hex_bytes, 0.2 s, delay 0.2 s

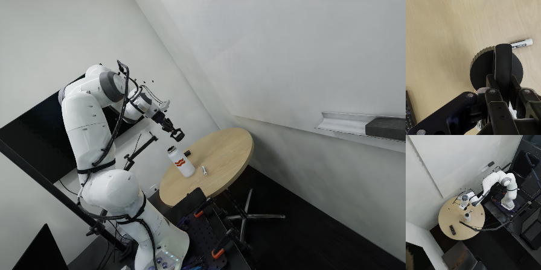R -421 335 1130, 16 99 5, -4 5 -100, 17. Camera 647, -23 36 91, 85 53 0

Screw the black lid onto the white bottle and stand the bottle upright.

7247DB7E97F37AB6EFFFE
